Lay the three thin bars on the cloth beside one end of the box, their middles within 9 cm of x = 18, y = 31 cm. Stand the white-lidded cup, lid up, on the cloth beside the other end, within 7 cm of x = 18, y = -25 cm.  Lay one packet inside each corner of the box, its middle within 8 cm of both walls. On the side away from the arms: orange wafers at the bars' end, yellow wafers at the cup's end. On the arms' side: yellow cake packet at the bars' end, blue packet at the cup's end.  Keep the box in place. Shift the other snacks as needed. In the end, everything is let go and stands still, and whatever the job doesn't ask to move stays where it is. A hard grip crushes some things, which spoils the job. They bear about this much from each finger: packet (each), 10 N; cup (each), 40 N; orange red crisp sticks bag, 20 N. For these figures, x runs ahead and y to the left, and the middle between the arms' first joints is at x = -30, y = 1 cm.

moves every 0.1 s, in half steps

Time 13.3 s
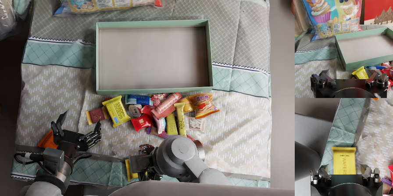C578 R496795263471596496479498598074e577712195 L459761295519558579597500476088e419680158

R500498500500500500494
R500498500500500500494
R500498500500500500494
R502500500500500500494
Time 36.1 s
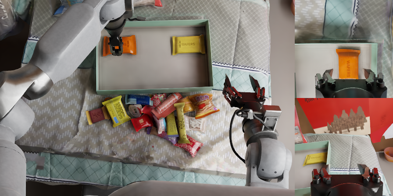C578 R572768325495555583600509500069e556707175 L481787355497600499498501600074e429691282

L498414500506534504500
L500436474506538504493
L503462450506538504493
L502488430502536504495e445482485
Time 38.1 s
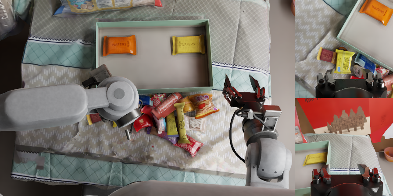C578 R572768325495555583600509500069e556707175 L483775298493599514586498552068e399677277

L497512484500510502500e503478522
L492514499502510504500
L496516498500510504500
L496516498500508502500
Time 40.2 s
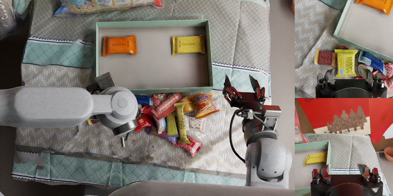C578 R572768325495555583600509500069e556707175 L481786298493598517591500541068e402673282

L498516496
L498514498
L498514496
L498516498
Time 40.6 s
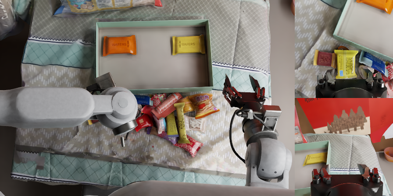C578 R572768325495555583600509500069e556707175 L481788298493598517591500541068e403674282

L498516496
L496516496
L498516496
L498514496
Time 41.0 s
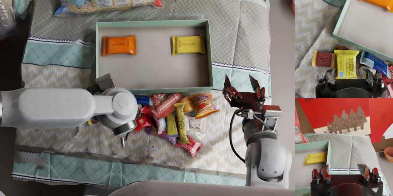C578 R572768325495555583600509500069e556707175 L481791298493598517591500541068e403675282

L498514496
L498514498
L498512496
L498510496
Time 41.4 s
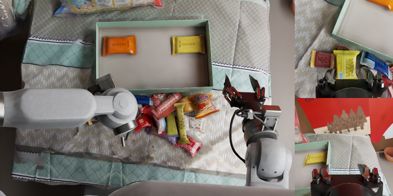C578 R572768325495555583600509500069e556707175 L481792299493598517591500541068e404676282

L498512496
L500500500
L500500500
hold
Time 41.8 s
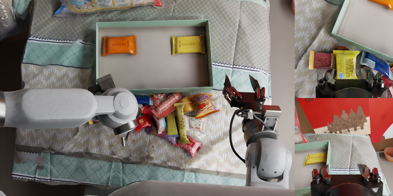C578 R572768325495555583600509500069e556707175 L481793299493598516591500540068e404676282

hold
L500498500
L500496500
L500496500500500500495
L500498500500500500495
L498498500500500500494
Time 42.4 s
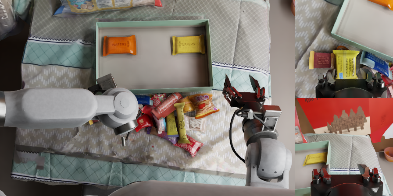C578 R572768325495555583600509500069e556707175 L481793299493598516592500540063e404676282

L498498500500500500494
L498498500500500500494
L500500502500500500494
L500500502500500500495
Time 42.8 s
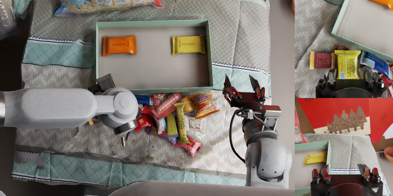C578 R572768325495555583600509500069e556707175 L481793299493598516592500540057e404676282

hold
hold
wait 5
L500482498500500500495
L500464498500500500507
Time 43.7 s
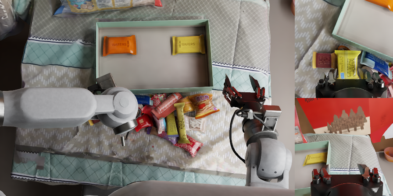C578 R572768325495555583600509500069e556707175 L481791299492598516592500540056e404675282

L502442500
L502428500
L504426502
L504430502
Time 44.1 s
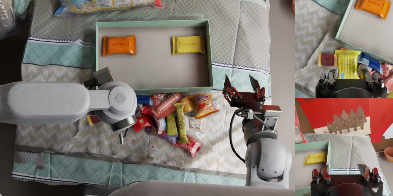C578 R572768325495555583600509500069e556707175 L481777299492598516591501540056e400669283

L502460500
L502486500
hold
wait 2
L499496520498508500500
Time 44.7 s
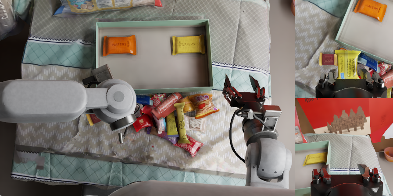C578 R572768325495555583600509500069e556707175 L481774299493599516592500539056e399667284

L499492544494518498500
L498490568494522498500
L495494572494522498500
L497498572494522498500
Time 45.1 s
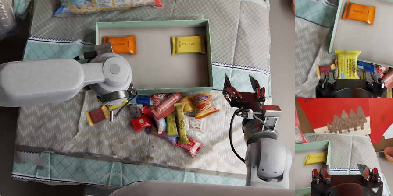C578 R572768325495555583600509500069e556707175 L480773309497599510597501522056e400663287

L497498572494522498500
L498504570494520498500
L498512568494520498500
L499532554496516498500e520520507
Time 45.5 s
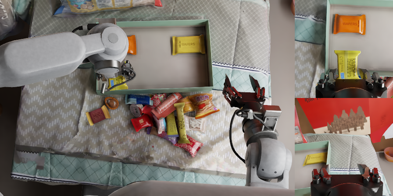C578 R572768325495555583600509500069e556707175 L480774322499600506600500506056e403661290

L497548540498510498500e520530501
L499538512
L498534502
L502536500
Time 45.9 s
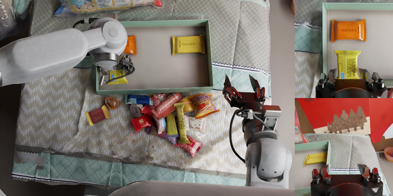C578 R572768325495555583600509500069e556707175 L480781327500600505600499503056e406665290

L500540494
L500530496
L500524496
L502522496
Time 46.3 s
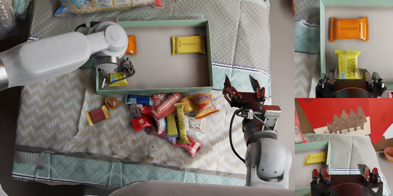C578 R572768325495555583600509500069e556707175 L480786327500600505600500503056e408667290

L500520494
L502520494
L502520496
L502520496
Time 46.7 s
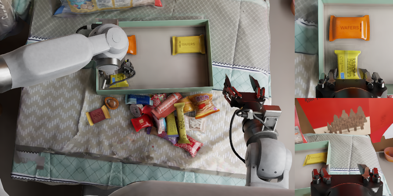C578 R572768325495555583600509500069e556707175 L480790327500600505600500503056e409669290

L500514496
L500508494
L502504496
L502504496
L502504496
L502504494
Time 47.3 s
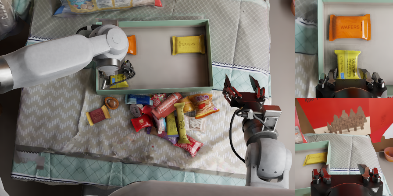C578 R572768325495555583600509500069e556707175 L480791326500600505600500503056e410669290

L502502496
hold
hold
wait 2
L500500500500500500514
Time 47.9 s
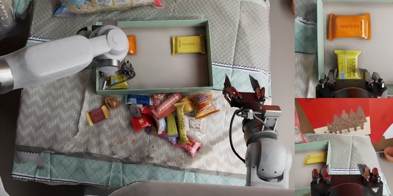C578 R572768325495555583600509500069e556707175 L480791326500600505600500503057e410669290

L500500500500500500511
L500474498500500500507
L500448498
L504420506
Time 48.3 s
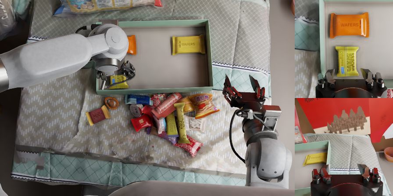C578 R572768325495555583600509500069e556707175 L480785324500600504600500503066e408667290

L510408503
L533434488502498498464
L552466473502498498464
L542488473500500500475e516518501
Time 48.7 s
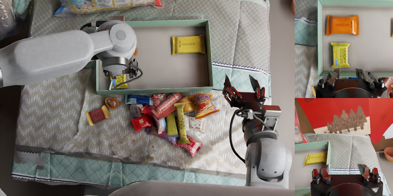C578 R572768325495555583600509500069e556707175 L486774321500600505600500504034e407664291

L542494471500500500493e518524499
L548498467
L559498458
L558498460500498498500
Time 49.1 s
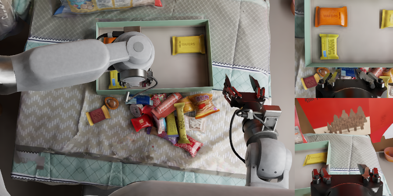C578 R572768325495555583600509500069e556707175 L495774315500600505600500504031e412668292

L556498460
L556498460
L558498460
L556498460500498500500
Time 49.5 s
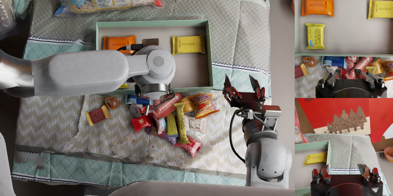C578 R572768325495555583600509500069e556707175 L508773306501600505600499506031e420672294

L555498458
L553500459
L554500461e551506513
L552500463498498502500e551502513
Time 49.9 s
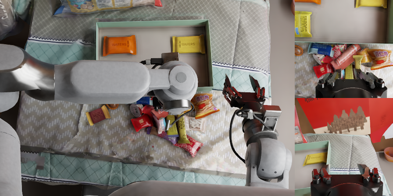C578 R572768325495555583600509500069e556707175 L519773297500600504600499507031e430675295

L531498482
L523500486
L523504484
L529506478
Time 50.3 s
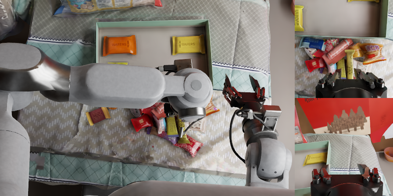C578 R572768325495555583600509500069e556707175 L526773293500600504600499507031e436676296

L519506485
L510512493e514494505
L504516498e510494505
L500516502
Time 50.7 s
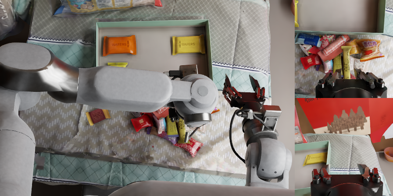C578 R572768325495555583600509500069e556707175 L528775291500600504600500507031e440677296

L502514502
L502514500500498500500
L502514498
L502514500
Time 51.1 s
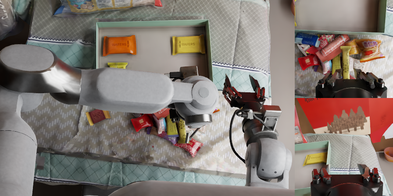C578 R572768325495555583600509500069e556707175 L529778291500600504600500508031e441678296

L502508500
hold
hold
hold
L498506500
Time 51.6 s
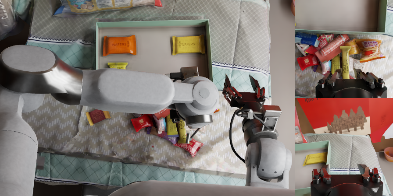C578 R572768325495555583600509500069e556707175 L529779291500600504600500508031e441678296

L498512500
L498512500500498500500
L498512500
L498514500
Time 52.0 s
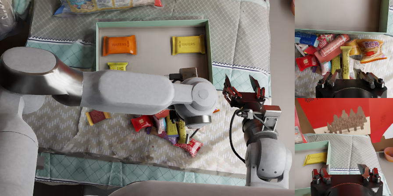C578 R572768325495555583600509500069e556707175 L529781291500600504600500509031e441679295

L498512500
L500512500
L500514500
L500512498
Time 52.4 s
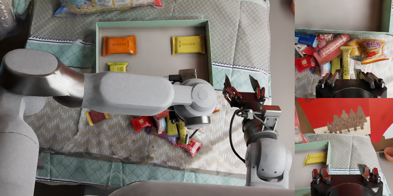C578 R572768325495555583600509500069e556707175 L529784291500600504600500509031e442680294

L500512500
L500514500
L498512500
L498512498
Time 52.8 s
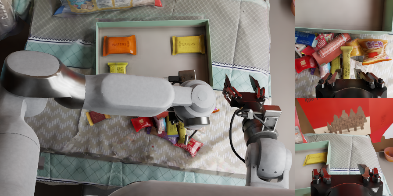C578 R572768325495555583600509500069e556707175 L529786291500600504600500509031e442681294

L500514500
L500512500
L500508500
L500508500
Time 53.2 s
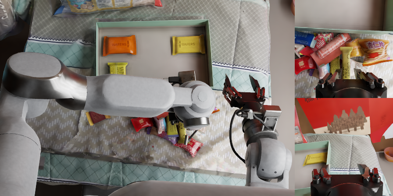C578 R572768325495555583600509500069e556707175 L529788291500600504600500509031e443682293

L500510500
L500510500
L500510500
L500510500
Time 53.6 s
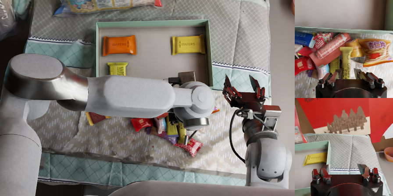C578 R572768325495555583600509500069e556707175 L529790291500600504600500509031e443683293

L500506500
hold
L500500500500500500495
L500500498500500500495
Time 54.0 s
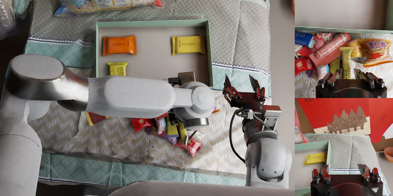C578 R572768325495555583600509500069e556707175 L529791291500600504600500509028e443683293

L500500498500500500494
L500500500500500500494
hold
hold
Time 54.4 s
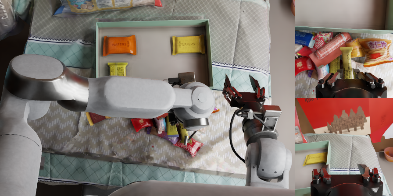C578 R572768325495555583600509500069e556707175 L529791291500600504600500509024e443683293

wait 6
L500484500500500500495
L500468500500500500507
L500444504
L500430506
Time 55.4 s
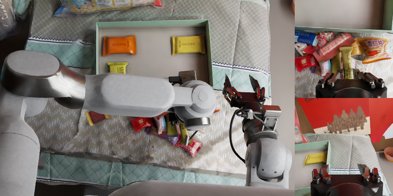C578 R572768325495555583600509500069e556707175 L529783290499600504600500509023e442680294

L502428506
L502434504
L500462504
L500486504
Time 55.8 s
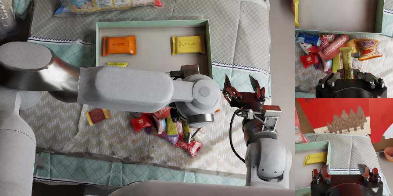C578 R572768325495555583600509500069e556707175 L529773291500600504600500508023e440676297

L496498502
hold
hold
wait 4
L477498512
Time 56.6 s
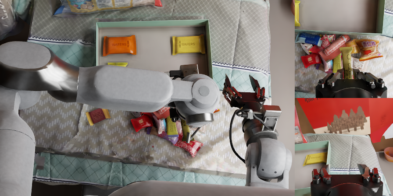C578 R572768325495555583600509500069e556707175 L529773291500600504600500509023e440676297

L453496521
L440496528
L439496524
L439496524
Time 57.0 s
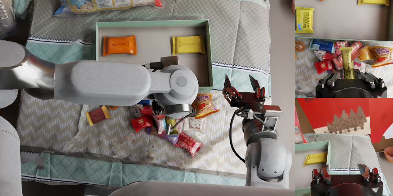C578 R572768325495555583600509500069e556707175 L517773295500600504600500509023e429673296

L440498526
L440500526
L438500526500502500500
L438502526
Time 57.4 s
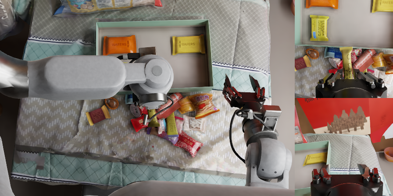C578 R572768325495555583600509500069e556707175 L503772302500600504600500508023e416668294

L436502526
L435504524
L436504526
L436504526500502500500
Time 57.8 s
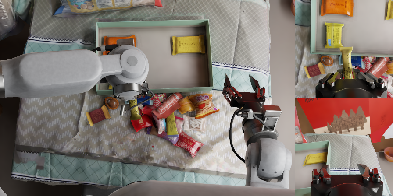C578 R572768325495555583600509500069e556707175 L492773306500600504600500508023e408665291

L436502526
L436502526e456492471
L436504526e458494469
L435506524500500500500
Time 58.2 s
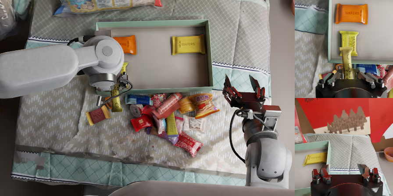C578 R572768325495555583600509500069e556707175 L477773312500600504600499507023e398661285

L435506524
L436504528
L436504528
L434504528500502502500
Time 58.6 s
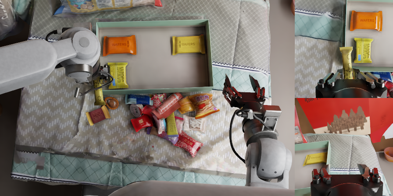C578 R572768325495555583600509500069e556707175 L464773318500600504600499506023e391658281

L432504526e472490474
L432504528e472490474
L436506526
L435506524
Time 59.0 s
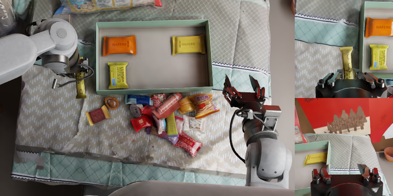C578 R572768325495555583600509500069e556707175 L451774323500600504600500505023e386656277

L434502528502500500500
L432502528
L432502528
L436508528e492478499
